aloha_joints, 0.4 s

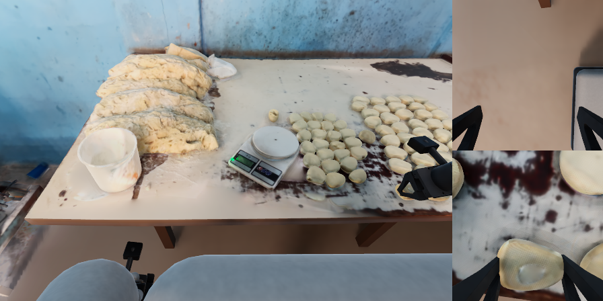R joints -60 84 -82 -98 78 31 -6, 386 -421 31, 32 6 -95, 17 -98 0, 53. L joints 53 28 16 -129 2 54 -4, 238 339 -227, 32 22 -92, -2 -97 -24, 89. Torso joints 704. Base. Camera 62 60 515, 70 -1 -72, -1 -100 0
[0.917, 0.495, 0.286, -2.260, 0.040, 0.942, -0.062, 0.99, -1.044, 1.471, -1.426, -1.703, 1.365, 0.548, -0.097, 0.59, 0.704, 0.000, 0.000, 0.000]

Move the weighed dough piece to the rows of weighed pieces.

[0.917, 0.495, 0.286, -2.260, 0.040, 0.942, -0.062, 0.99, -1.019, 1.453, -1.427, -1.685, 1.362, 0.526, -0.097, 0.57, 0.704, 0.000, 0.000, 0.000]
